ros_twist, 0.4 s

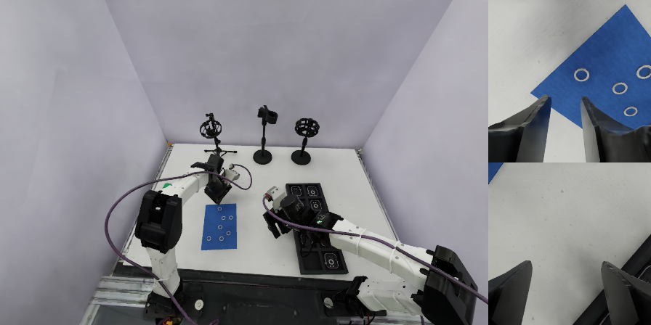R 249 -61 119, 54 44 -72, 63 -78 0, 64. L 383 186 59, 21 -17 -96, -70 -72 -3, 27. Camera -77 43 832, 66 2 -75, 0 -100 -3

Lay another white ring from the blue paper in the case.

right_twist: {linear: {x: 0.000, y: 0.000, z: 0.000}, angular: {x: 0.00, y: 0.00, z: 0.00}}
right_gripper: {position: 0.064}
left_twist: {linear: {x: -0.027, y: 0.008, z: -0.051}, angular: {x: 0.03, y: 0.09, z: -0.01}}
left_gripper: {position: 0.027}
